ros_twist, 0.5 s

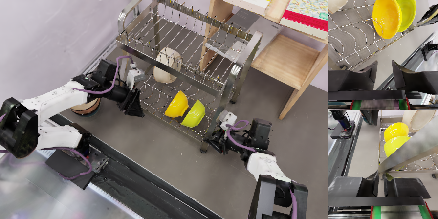R 258 -71 107, 1 95 -30, 100 -2 -2, 13. L 224 189 109, 46 -65 -60, -48 -75 45, 43. Camera -165 -161 984, 43 27 -86, 53 -85 0

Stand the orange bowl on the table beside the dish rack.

right_twist: {linear: {x: 0.000, y: 0.000, z: 0.000}, angular: {x: 0.00, y: 0.00, z: 0.00}}
right_gripper: {position: 0.000}
left_twist: {linear: {x: 0.039, y: -0.045, z: -0.003}, angular: {x: -0.30, y: -0.03, z: 0.08}}
left_gripper: {position: 0.044}
